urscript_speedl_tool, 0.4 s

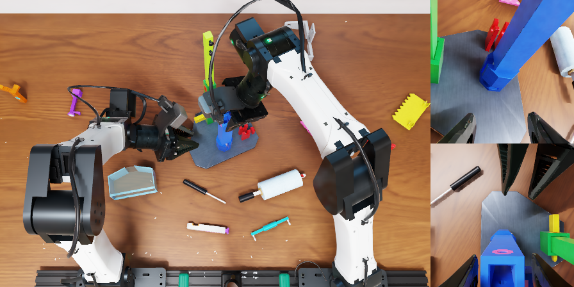R 23 746 318, -43 88 -21, -43 0 90, 37. L -60 831 302, 87 47 11, 32 -39 -86, 37. Camera 909, 0 94 33, 100 0 0

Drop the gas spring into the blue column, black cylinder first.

speedl(in_tool([-0.004, -0.001, -0.018, 0.00, 0.00, 0.00]), a=5) # right
rq_move(153) # right
speedl(in_tool([-0.012, 0.029, -0.007, 0.00, -0.11, 0.04]), a=5) # left
rq_move(152) # left
